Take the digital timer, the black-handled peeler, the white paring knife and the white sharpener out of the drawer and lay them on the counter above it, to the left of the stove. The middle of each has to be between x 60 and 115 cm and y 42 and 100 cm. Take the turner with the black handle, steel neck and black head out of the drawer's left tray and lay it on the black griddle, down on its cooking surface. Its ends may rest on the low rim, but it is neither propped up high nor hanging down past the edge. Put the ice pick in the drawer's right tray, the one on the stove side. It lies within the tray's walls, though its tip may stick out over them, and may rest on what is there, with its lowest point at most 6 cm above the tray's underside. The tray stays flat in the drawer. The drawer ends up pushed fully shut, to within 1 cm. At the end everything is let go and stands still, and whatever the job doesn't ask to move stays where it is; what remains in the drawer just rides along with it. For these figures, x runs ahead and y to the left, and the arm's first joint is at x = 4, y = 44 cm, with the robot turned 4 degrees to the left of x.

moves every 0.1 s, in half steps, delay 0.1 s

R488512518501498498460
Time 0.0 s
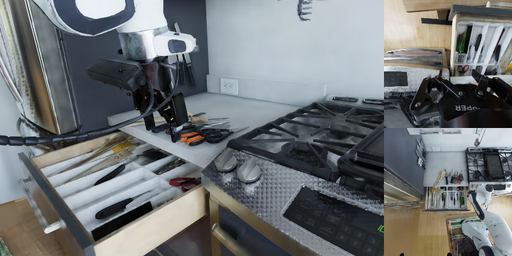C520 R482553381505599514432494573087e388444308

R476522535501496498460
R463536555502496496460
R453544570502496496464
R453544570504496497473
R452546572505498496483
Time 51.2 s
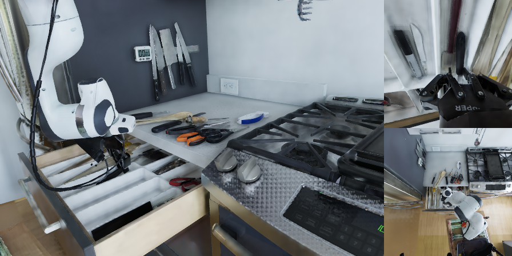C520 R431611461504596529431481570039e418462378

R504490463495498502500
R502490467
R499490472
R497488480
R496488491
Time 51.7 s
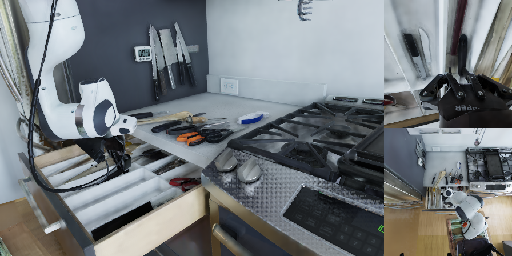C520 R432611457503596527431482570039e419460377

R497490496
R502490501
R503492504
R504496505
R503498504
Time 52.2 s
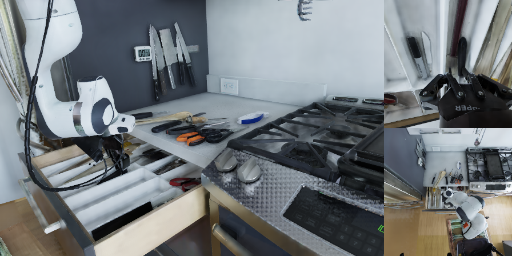C520 R431610456503596526431483570039e419459375

R502500505
R500502504
R500502504
R500502504
R500502504
R500502504
R500502504
R500502504
R500502504
R499502515
R497500523
R496500532
R493502537
R492506532
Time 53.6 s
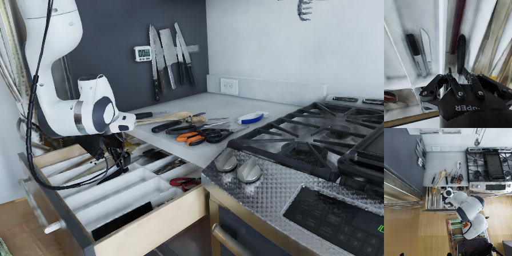C520 R432608458503596527431483570039e419459375

R491508529
R489510524
R490514519
R491516516
R491522513
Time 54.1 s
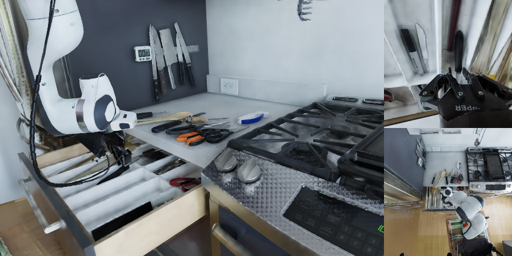C520 R432608460503596527431482570039e419460376

R492526511
R493528512
R494526515
R496520516
R498514517
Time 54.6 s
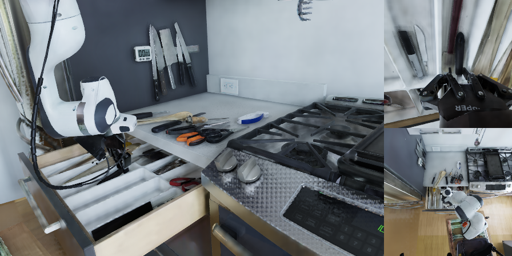C520 R431611460503596526431483570039e419461377

R499512515
R498512512
R498512512
R498510508
R499504506
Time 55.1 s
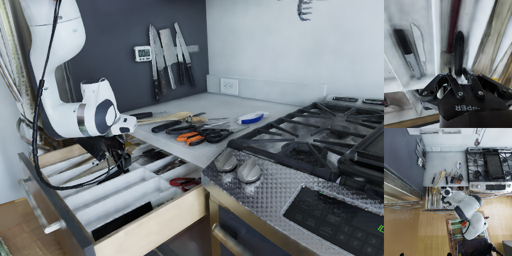C520 R431612461503596526431483570039e419462379

hold
R500494500
R500494500
R499494497
R499494497
R499494497
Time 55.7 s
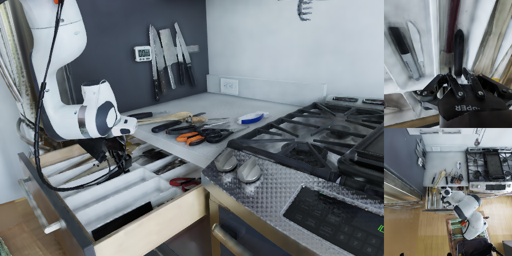C520 R431613462503596527431483570039e419463380

R499494497
R499494497
R499494497
R499496497498500499460
R497496496498500499460
R498498495498500499464
R499500493498500499473
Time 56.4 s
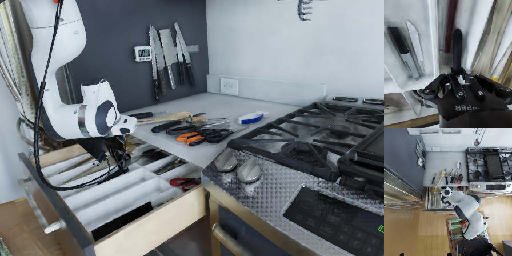C520 R430613463503596527431482570027e419463380

R501500494498500499473
R501500494498500499473
R501500494
R501500494
R500500496
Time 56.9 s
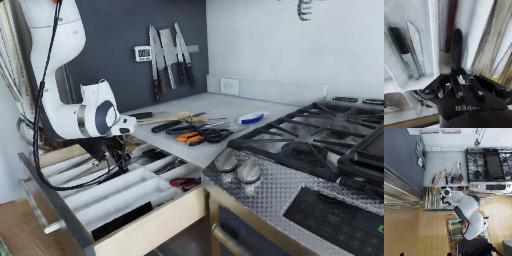C520 R431613462504596527431483570026e418463380

hold
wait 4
R496484498
R493468496
R487456491
R483448486
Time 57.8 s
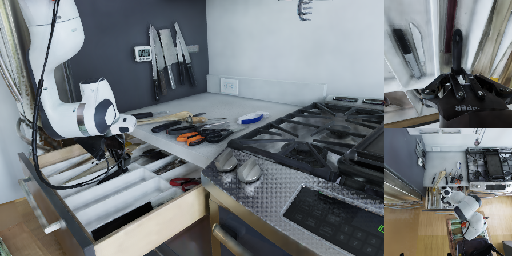C520 R431611462504596526431484570026e418462378

R467444473498500504490
R453444461494502506490
R438440446492502507490
R431436438491502509490
R426432430491502509490
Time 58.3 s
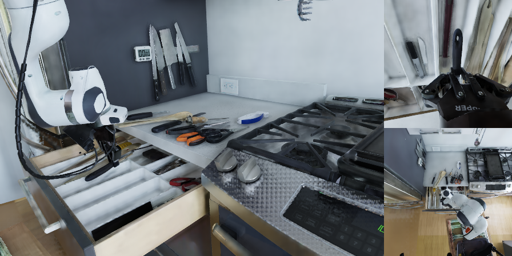C520 R423602456502597523431485571026e414454369

R427430429491502509490
R434422428491500509490
R440418431491498509490
R462394445495496504490
R480372457
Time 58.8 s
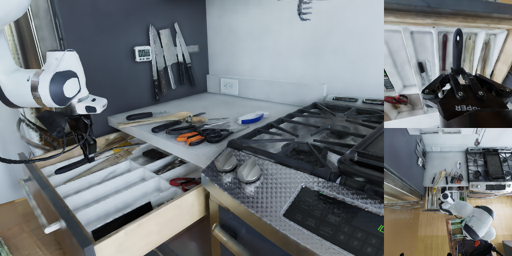C520 R409590444496599515434486574026e406446352

R499350472
R509336480
R519330481
R529330484
R557344483504498500490
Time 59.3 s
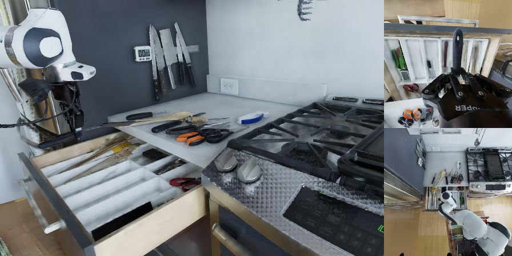C520 R408565437496599513434488574026e397441328

R582358483504500500490
R597400484505502498490
R602434487505502496490
R602460487503502495490
R582476496
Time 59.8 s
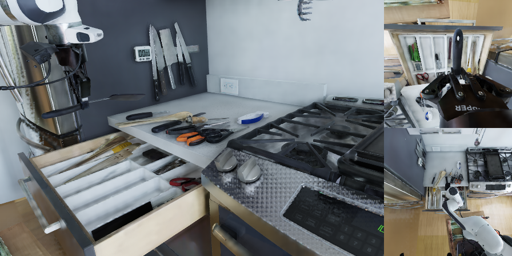C520 R421543431497599516436486576026e392443311

R584486496503500495490
R590488497503500495490
R602490492502502492490
R589490496502500492490
R591492495502500492490
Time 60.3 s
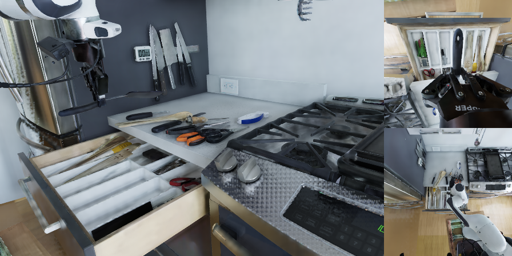C520 R435542427498599516438486578026e392443310

R596492495502500492490
R609494493502500492490
R594494499504500493490
R598494500504500493490
R605494504503500490490
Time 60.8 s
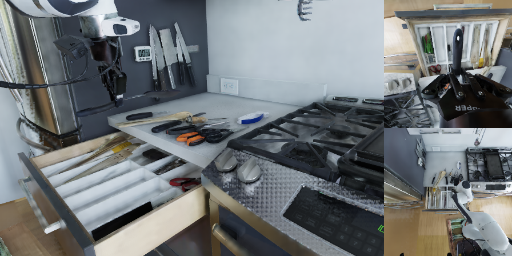C520 R448542421499599517441486579026e392443310

R617496502503502490490
R603496508503500490490
R607498508502500492490
R613498506500500491490
R623498503501502489490
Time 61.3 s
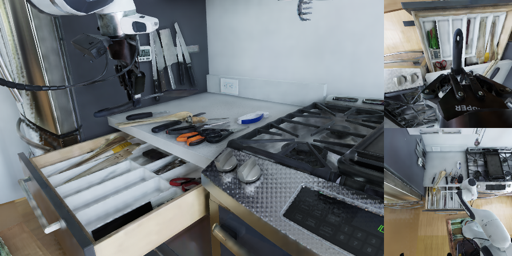C520 R462541417501598518443486581026e394443312

R608498506501500489490
R612500504501500489490
R615500501501500489490
R626498498501502489490
R613498502500500491490
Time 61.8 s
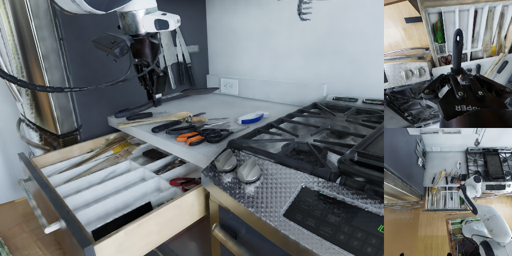C520 R476541414504598519445486582026e397442316

R615500501500500491490
R620500501500502491490
R629500497501502489490
R614502500501500489490
R616502499500500491490
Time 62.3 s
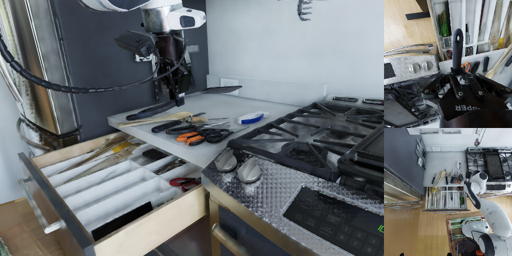C520 R491541410506598520447486584026e402441320

R619502499500502491490
R630500495501502489490
R614502500500502491490
R616504499500502491490
R619504499502502492490
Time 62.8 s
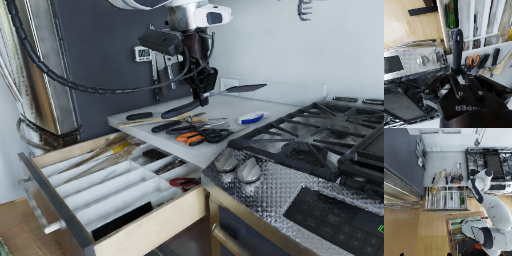C520 R505541406509598519449487585026e408441325

R629502497503502490490
R615504498502500492490
R617504498502502492490
R622504498502502492490
R631504494500502491490
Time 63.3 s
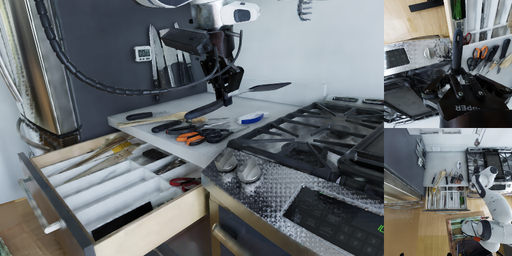C520 R519540402511597520452487587026e414442330

R616506497500500491490
R619508494500502491490
R622508493500502491490
R631506489500502491490
R615508494499500493490
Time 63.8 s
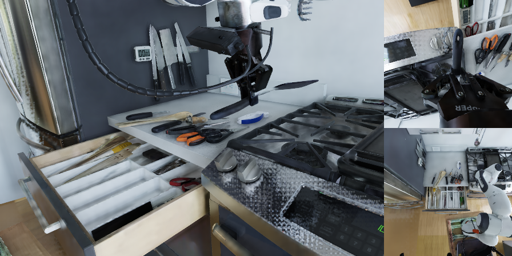C520 R534540398514597521454487588026e421444336

R617510490499500493490
R618510491499500493490
R626510486501502494490
R610510489
R613512488
